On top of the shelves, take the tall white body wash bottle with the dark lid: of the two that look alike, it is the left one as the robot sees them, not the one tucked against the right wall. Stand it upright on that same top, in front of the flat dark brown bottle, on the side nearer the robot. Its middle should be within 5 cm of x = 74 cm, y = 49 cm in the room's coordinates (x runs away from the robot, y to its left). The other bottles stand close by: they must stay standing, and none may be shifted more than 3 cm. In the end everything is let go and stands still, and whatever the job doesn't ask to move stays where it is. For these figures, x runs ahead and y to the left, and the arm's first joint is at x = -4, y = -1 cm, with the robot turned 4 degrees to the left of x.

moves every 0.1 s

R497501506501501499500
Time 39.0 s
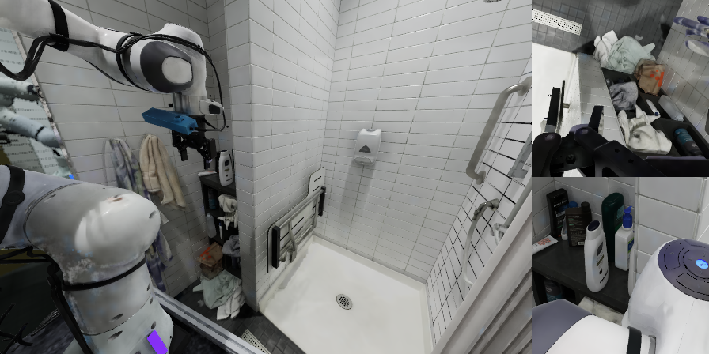C520 R439540383486597521409479535088e405475256

R494502511502501497500
R486504527506503494500
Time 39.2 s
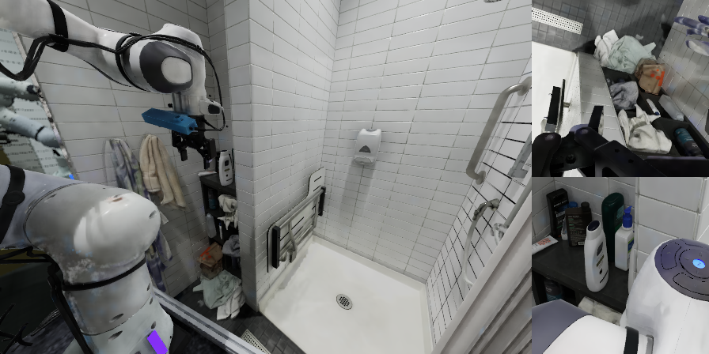C520 R439540385487597522408480535088e405475257

R478506541509505491500
R468509557512508488500
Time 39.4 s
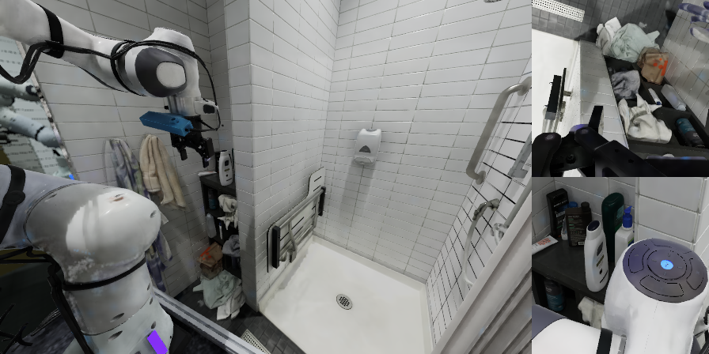C520 R436540391493596527408483536088e405474258

R462512567514509486500
R458514574515510485500
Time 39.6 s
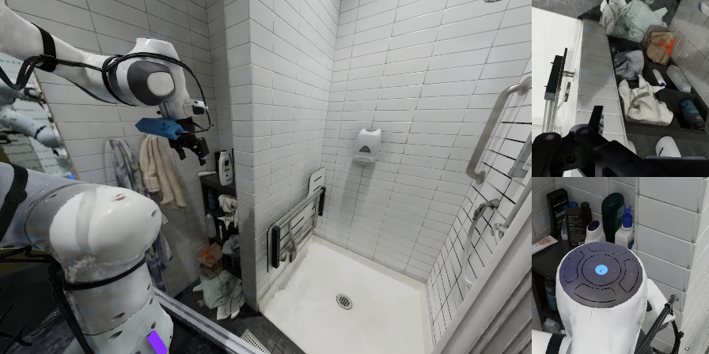C520 R430541400502594535409488539088e403473261

R457515577516510485500
R461514581515510486500
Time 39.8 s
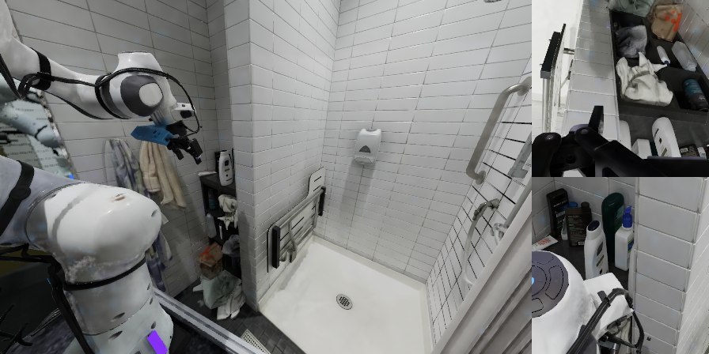C520 R423543411512590542410492542088e401470266

R467513584514510486500
R478509590512509487500
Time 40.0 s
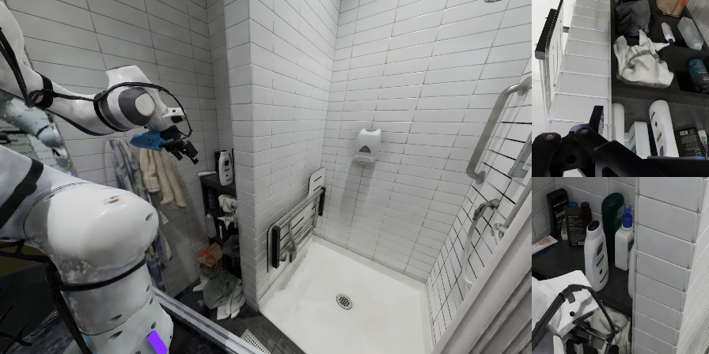C520 R418545421522585548411496546088e396467275

R483507596511508489500
R490505600509506493500
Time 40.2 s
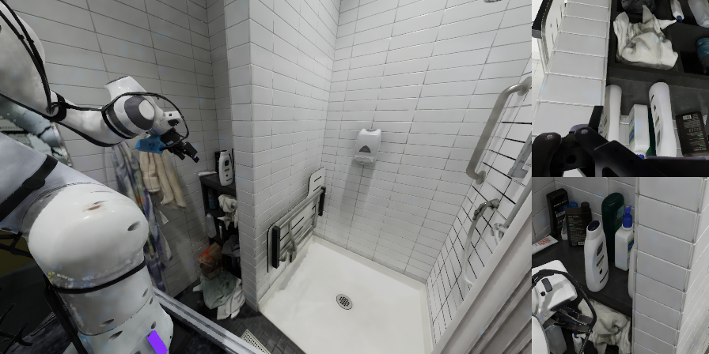C520 R415547434530580552413501550088e390465288

R496503602508505495500
R503500602506503498500
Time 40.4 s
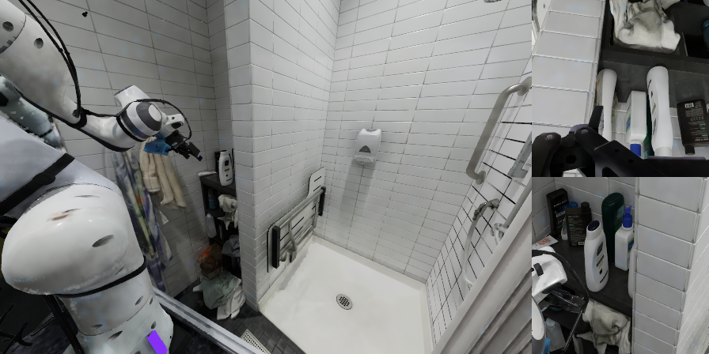C520 R416549447535577553415503552088e387464302

R508497598505502500500
R507494574503501502500
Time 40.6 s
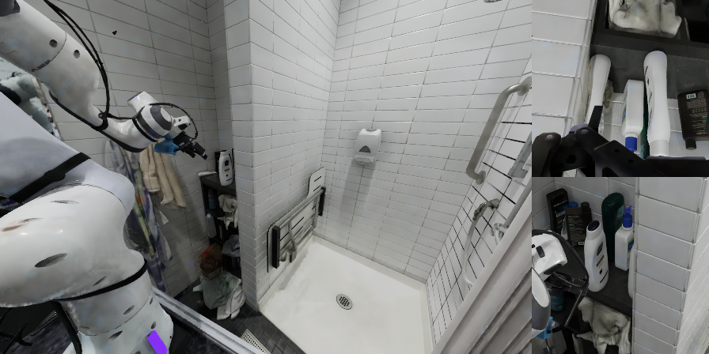C520 R418550460537576554415504553088e388464315

R507492564503500503500
R507491559502499503500
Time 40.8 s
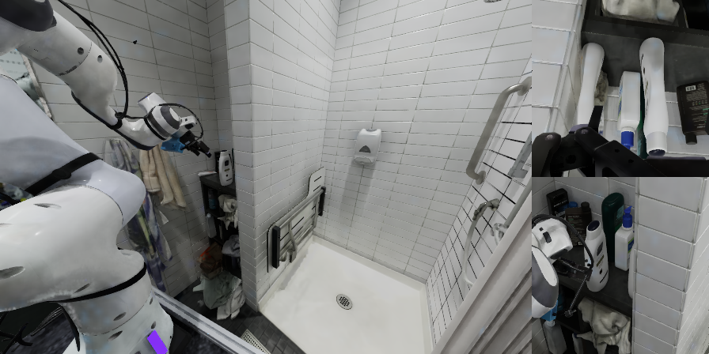C520 R419549468536576554416502553088e391465323

R505493550
R506493541
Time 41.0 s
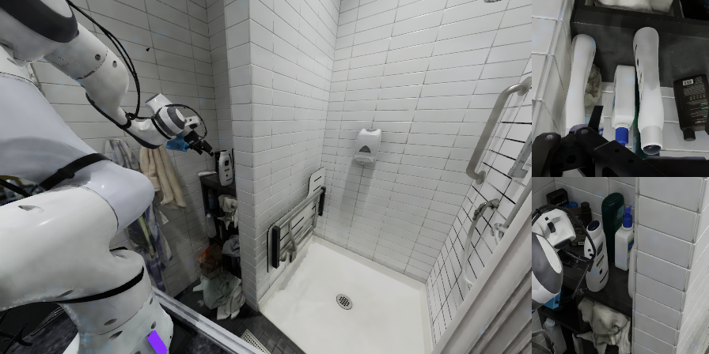C520 R421549475535576555416500554088e392465329

R503492526
R500494515
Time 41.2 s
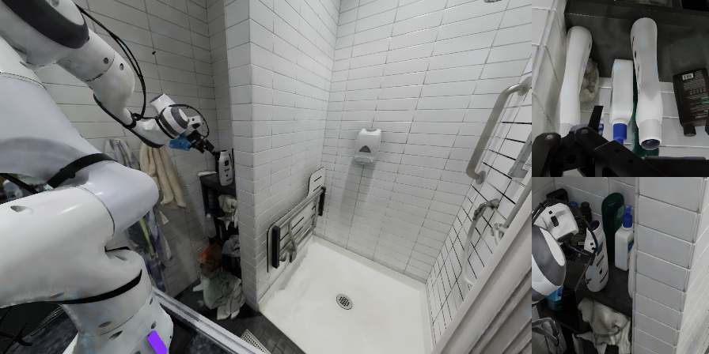C520 R421549478535576555416500554088e393466332

R498495508
R498496505
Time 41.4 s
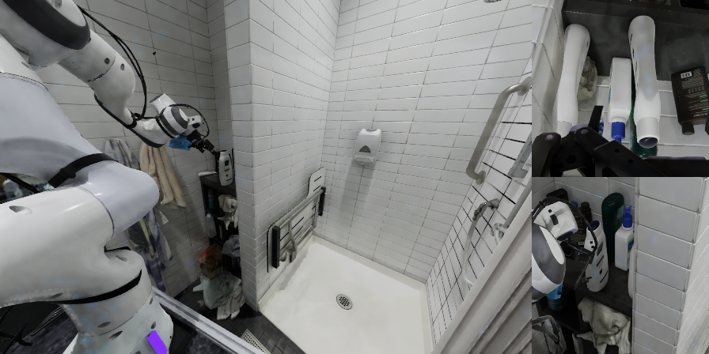C520 R421548479535575556416500554088e393466332

R499497504
R500497504
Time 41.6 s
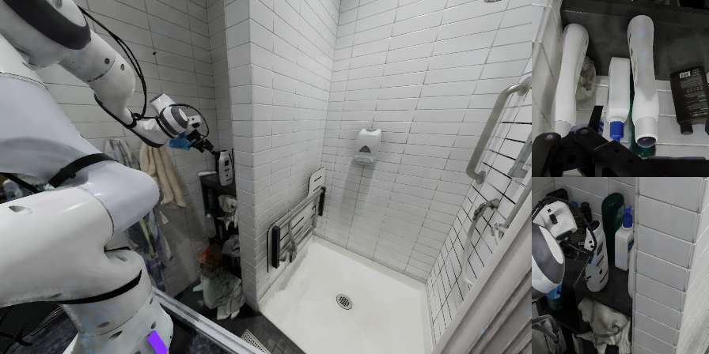C520 R421548480535575556415500553088e393466333

R501497503
R501498502
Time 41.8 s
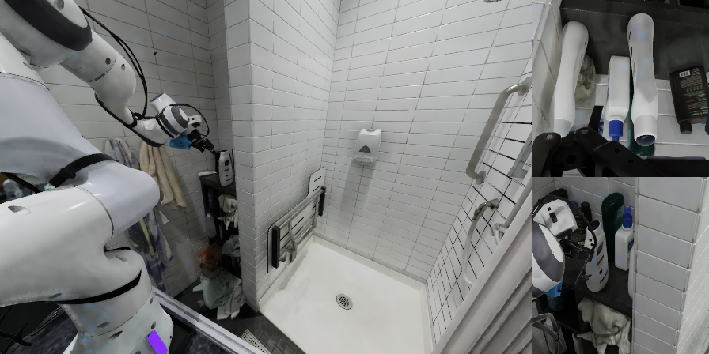C520 R421548480535575556415500553088e393466333

hold
hold
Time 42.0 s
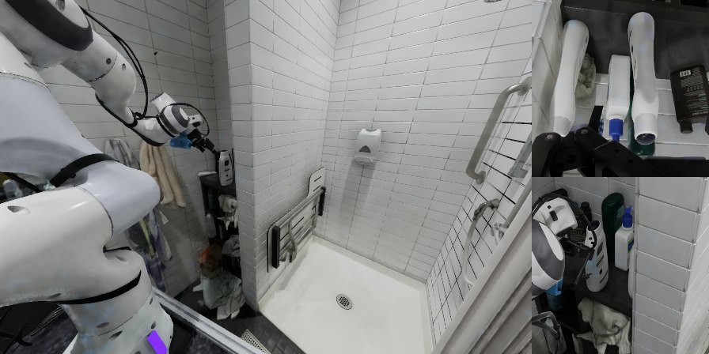C520 R421547480535575555415501553088e394466333

hold
hold
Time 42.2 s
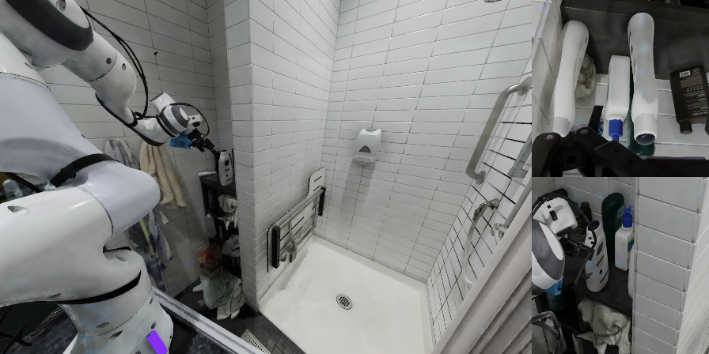C520 R421547480535576555415501553088e394466333

hold
R503503504501500500486
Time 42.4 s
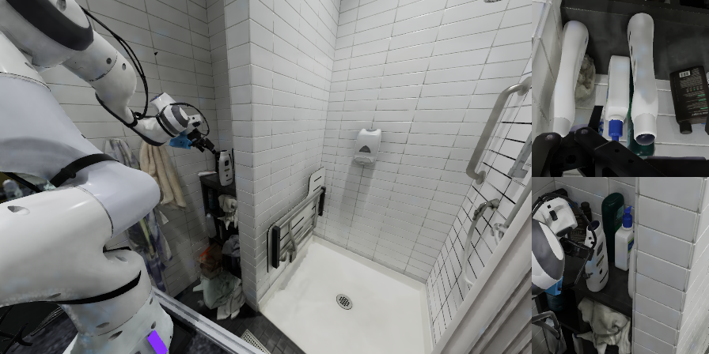C520 R421548480535576555415500553087e394466333

R506506510501499500486
R512511523503498499488
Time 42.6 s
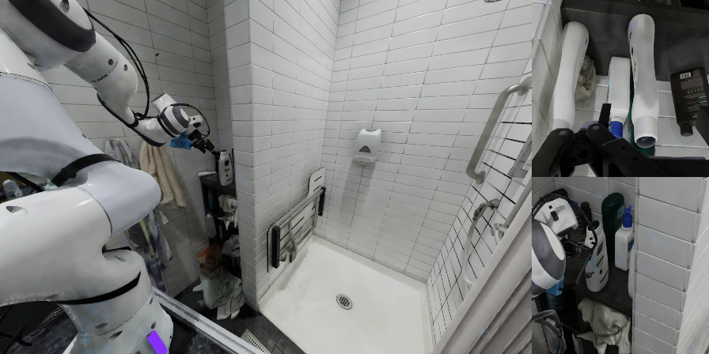C520 R422549481535576555415501553075e394467335

R518515535505496498500
R523519545506495498500
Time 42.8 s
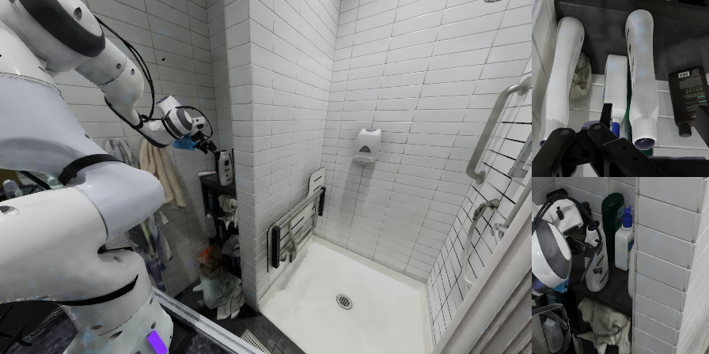C520 R424550485533576557414500550074e396468339

R527523550507495496500
R527525553507496495500
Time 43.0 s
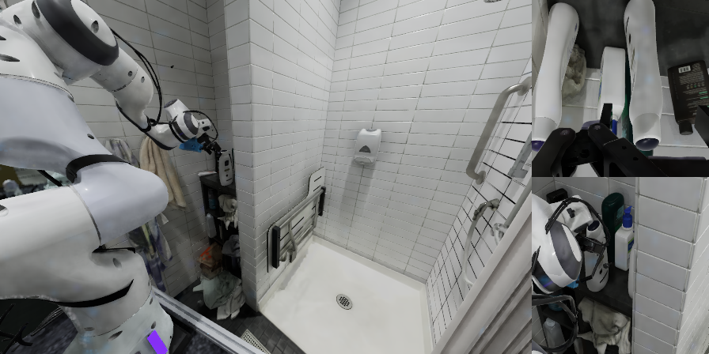C520 R428553491531574559412499548074e397470344

R526527553507496495500
R520525547506496495500
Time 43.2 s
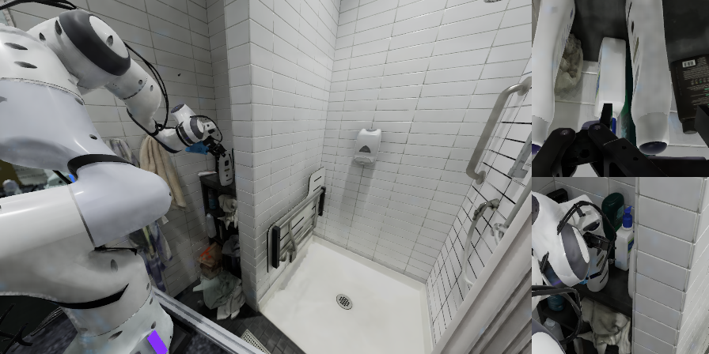C520 R431556497531573561411499546074e398474350

R516522540506497496500
R512517532505498497500
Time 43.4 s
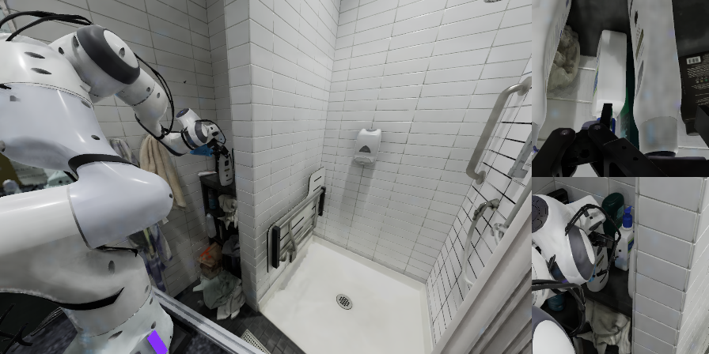C520 R434558502531571563411500545074e399477355

R508514527505498497500
R505510520504498498500
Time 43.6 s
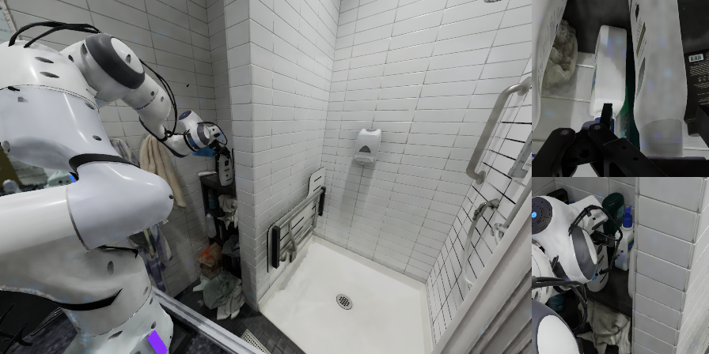C520 R435560505531571564410500544074e399479358

R503508514504499498500
R501506510503499499500
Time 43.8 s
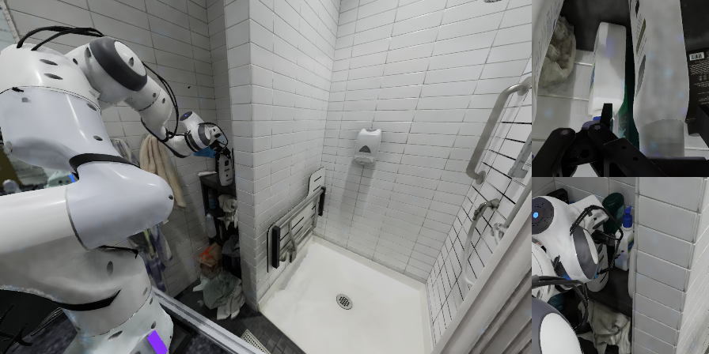C520 R435560506531570564410500543074e399480359

R501506508503500499500
R501506507503500499500
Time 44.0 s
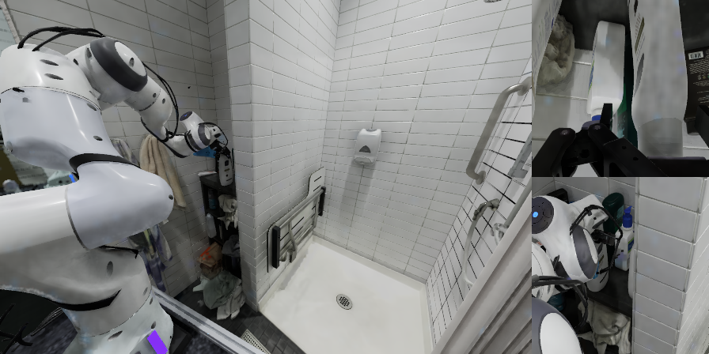C520 R435560506531570564410500543074e399480359

R502507506503500499500
R502507505
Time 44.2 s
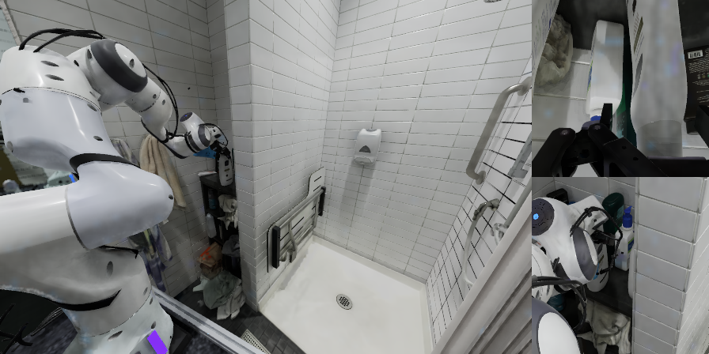C520 R435561507531569565410499543074e399481359

R502505504
R502502503
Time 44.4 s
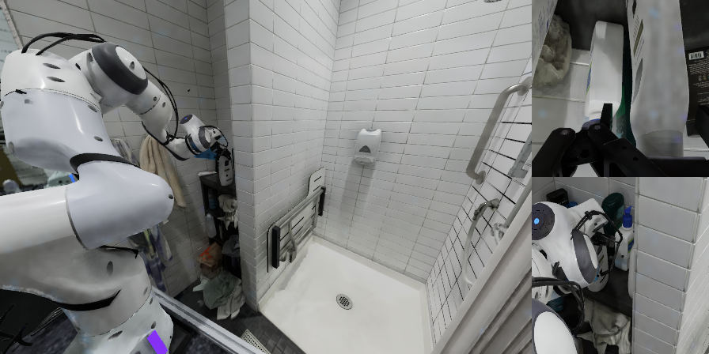C520 R435562508531569566410500543074e398482360

R501498502
R501496500
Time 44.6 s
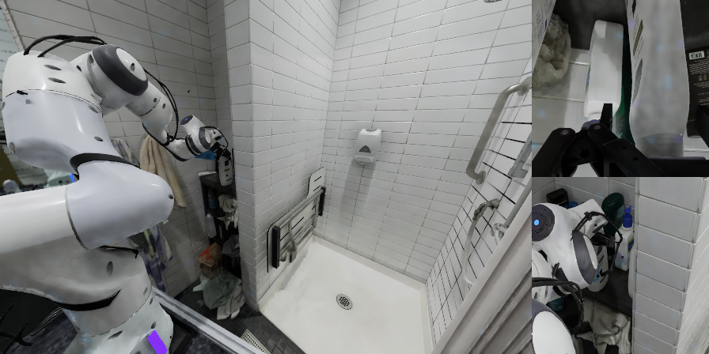C520 R435562508531568566410500543074e398482361

R501496499
R501498498
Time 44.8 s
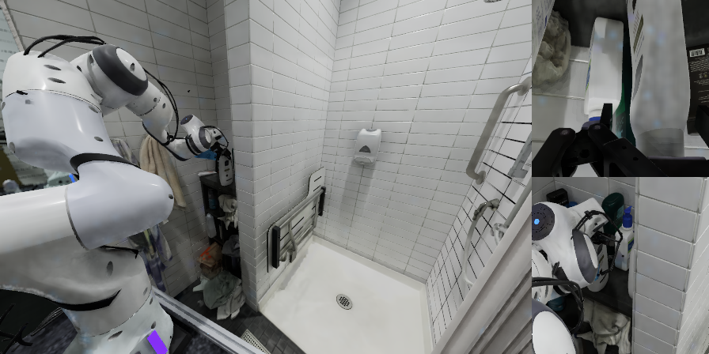C520 R436562509532568566410500543074e398482361

R500499497
R499500497
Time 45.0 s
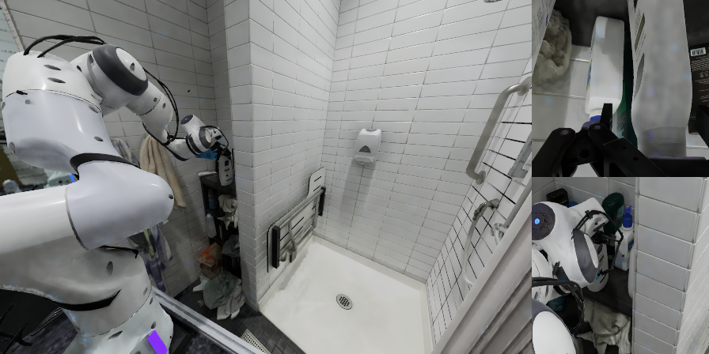C520 R436561509532568566410500543074e398482361

R498500497
R498500497
R498500497
R499500497
R499501497
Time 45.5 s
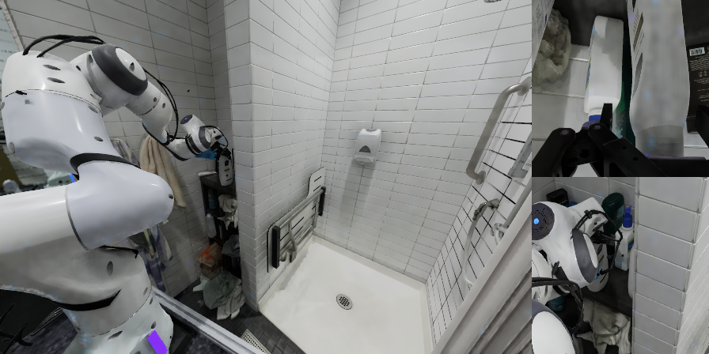C520 R436561509532568566410500543074e398482361

R500501497
R500501497
R500501497499500500460
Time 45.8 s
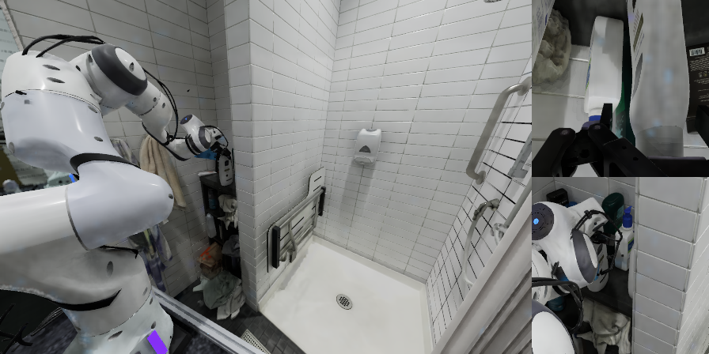C520 R436561508532568566410500543073e398482361

R500501498499500500460
R500500498499500500460
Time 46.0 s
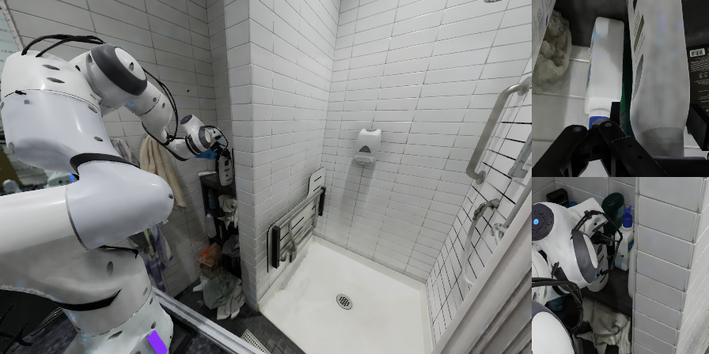C520 R436561508532568566410500543056e397482361

R500500498499500500460
R500500499499500500460
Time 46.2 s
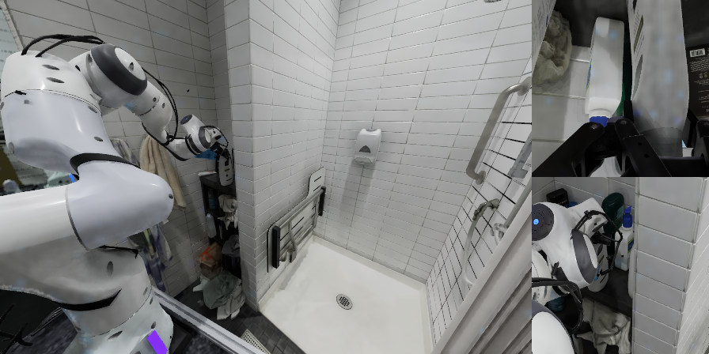C520 R436561508532568566410500543037e397482361

R500500499499500500460
R500500499499500501467
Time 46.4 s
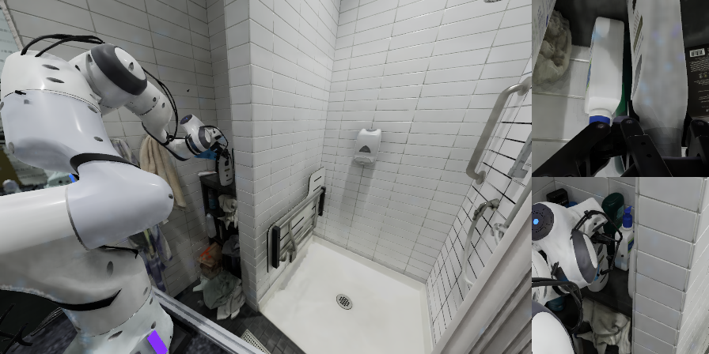C520 R436561508532568566410500543033e397482360

R500500499499500501467
R500500499500500500467
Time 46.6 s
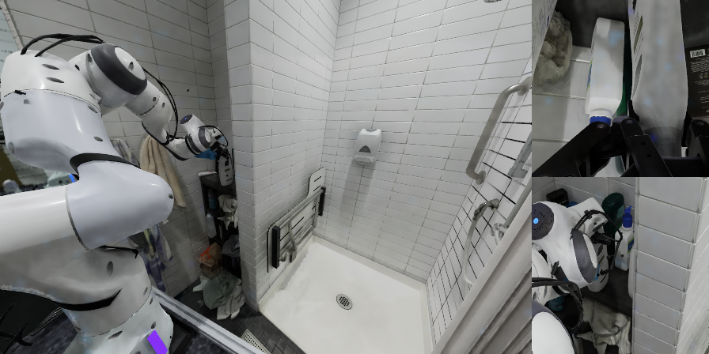C520 R436561508532568566410500543033e398482360

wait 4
R500496500
R500492500
R500486500
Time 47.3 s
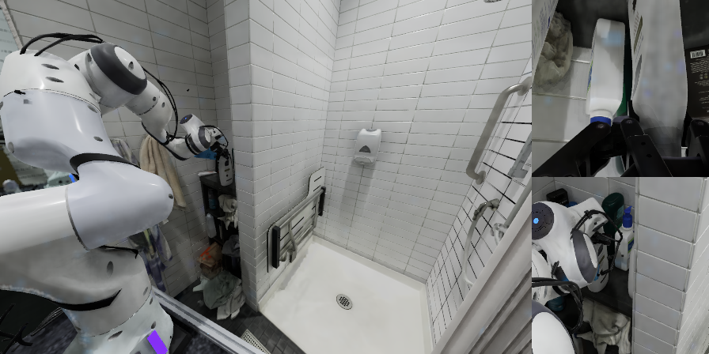C520 R436561508532569566410500543033e398482360

R500480501
R500480501
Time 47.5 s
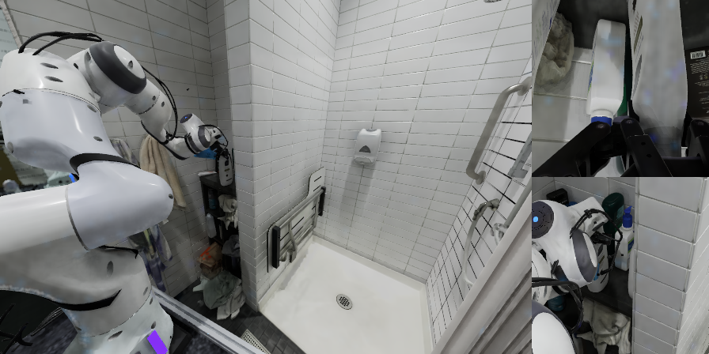C520 R436561507532569565410501543033e398481360

R500482502
R500485503
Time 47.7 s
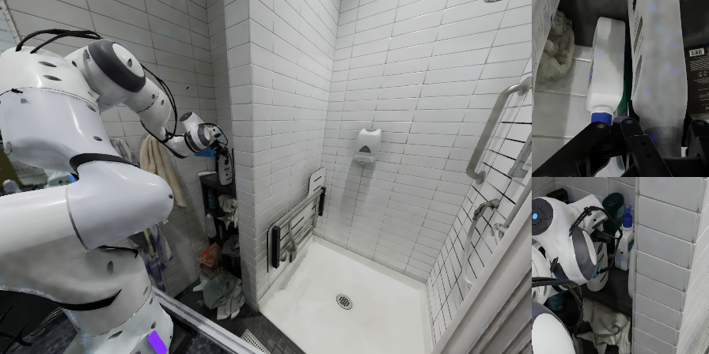C520 R435559507532569565410500543033e398481359

R500488503
R501489504
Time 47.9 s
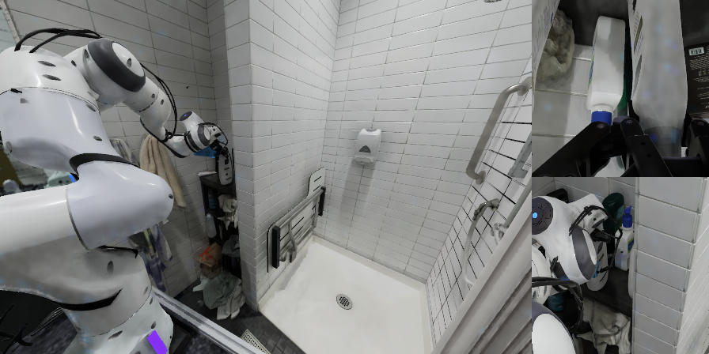C520 R435559507532569565410500543033e398480359

R500490503
R500492503
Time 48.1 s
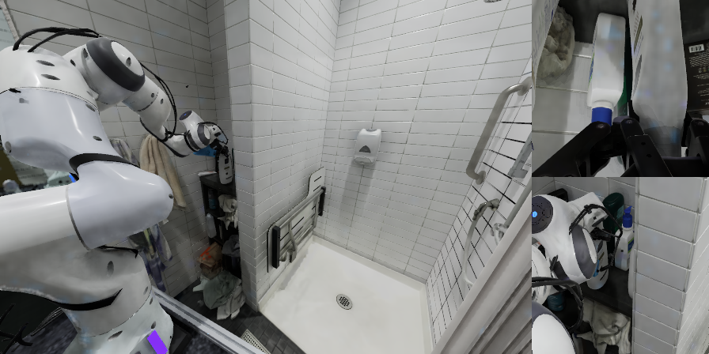C520 R436557507532569566410500543033e398480358

R500495503
R500498503
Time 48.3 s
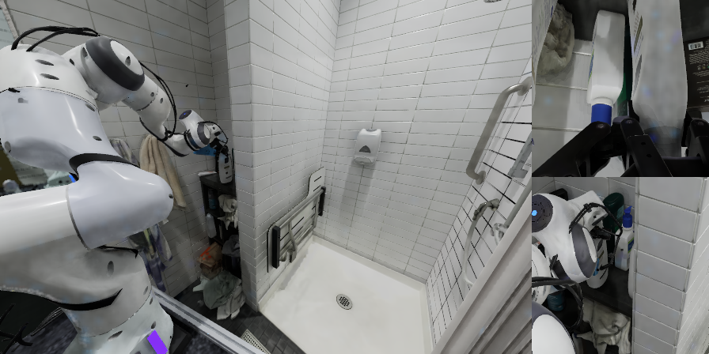C520 R436557507532568566410500543033e398480358

R500499503
R500500503
R500500503
R500500502
R501501502
R501501502
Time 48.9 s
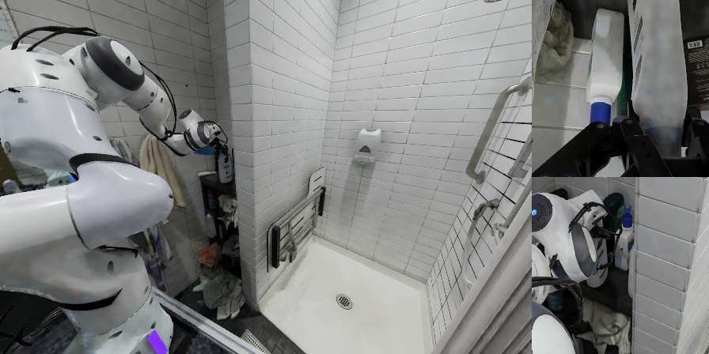C520 R435556508531568566410500543033e398480358

R501501502
R501501502
R501501502
R501502501
R498502503
R494501506
R485501511500499500490
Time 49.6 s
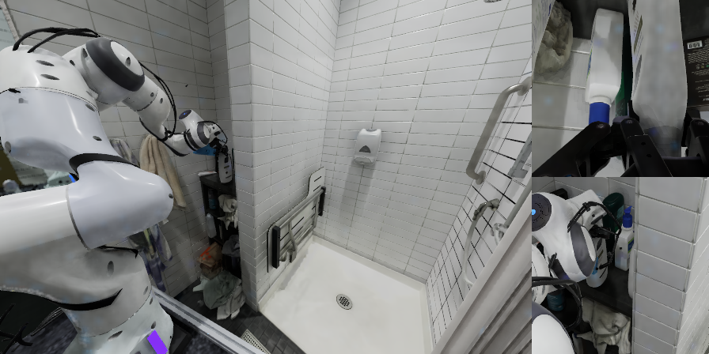C520 R435556508532568566410501543033e398480359

R477500516500498501490
R466501524500497501490
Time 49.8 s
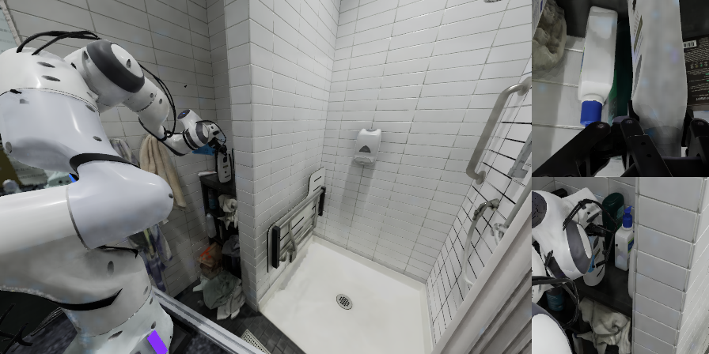C520 R432556510531568566409501542033e397481359

R459501530500497501490
R456502537501497501490
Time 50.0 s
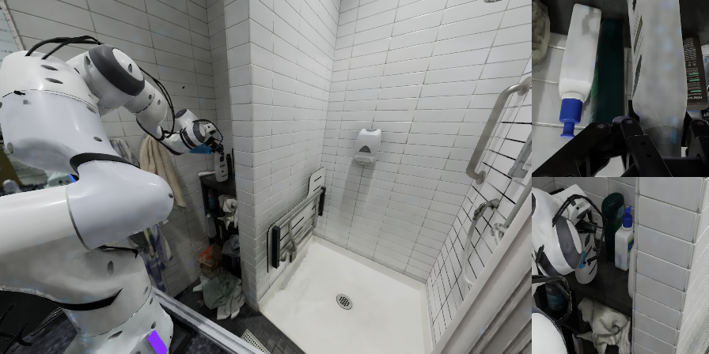C520 R425556513530569566408502539033e396483361

R456503543501497502490
R460504548501497502490
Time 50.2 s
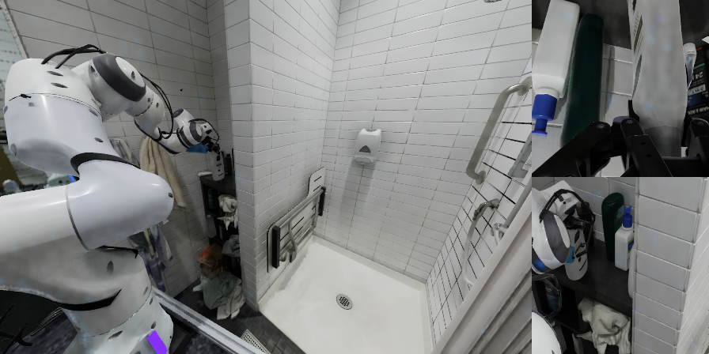C520 R418556519528569567407502537033e394487364

R464504552501497502490
R470502552502497502490
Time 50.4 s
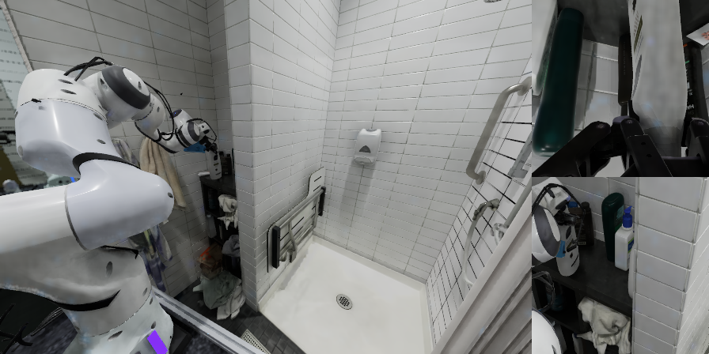C520 R413556525527569567407502536033e394492367

R474502550502497502490
R479502543502498502490
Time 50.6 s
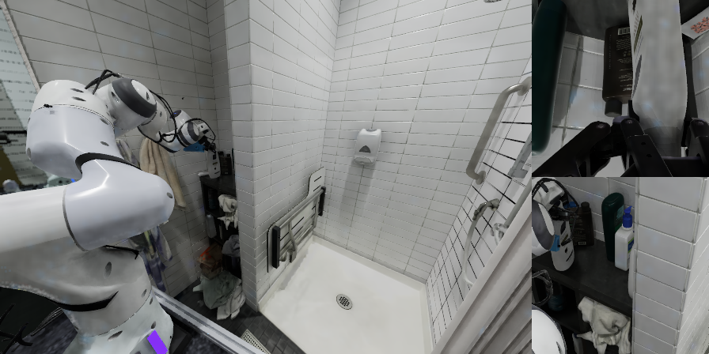C520 R409556531526569568406502535033e394498371

R483503536
R487505527
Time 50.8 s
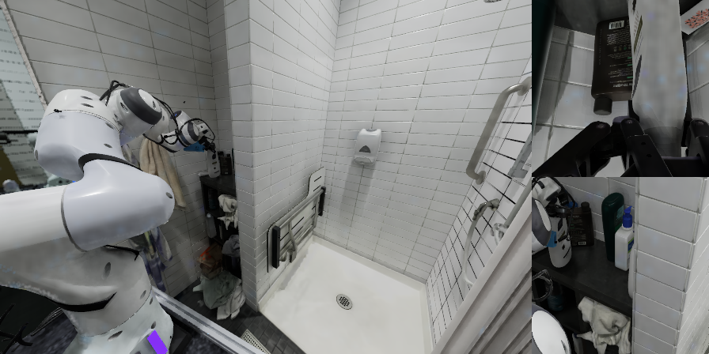C520 R407557535526568568406502534033e395503375

R489507520501499502490
R492509514
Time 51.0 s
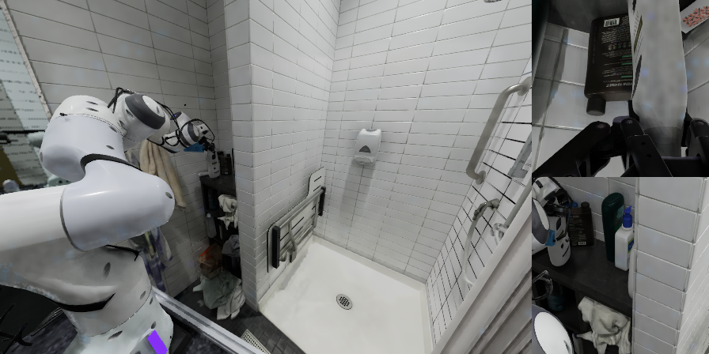C520 R406558537527568568406503534033e396506376

R494510510501499503490
R496509507501500503490
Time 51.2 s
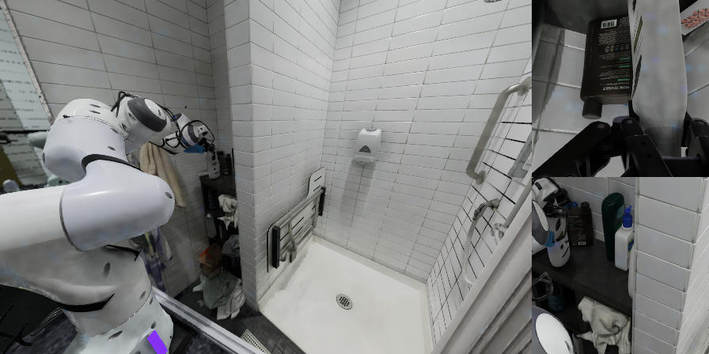C520 R406560538527568568406503533033e396508377

R497509506501500504490
R497505505501500504490
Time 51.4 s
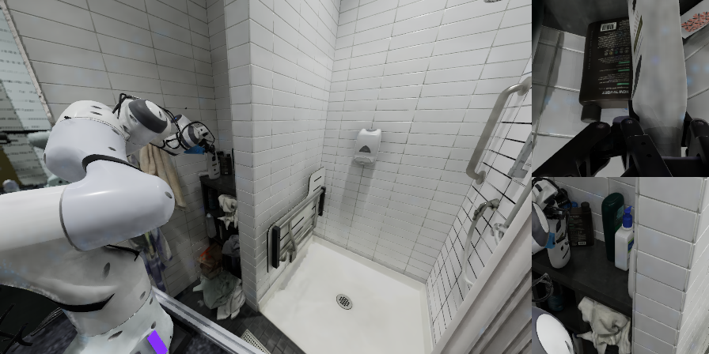C520 R406561538527568568406503533033e396509378

R497502504501500504490
R497502503501500504490
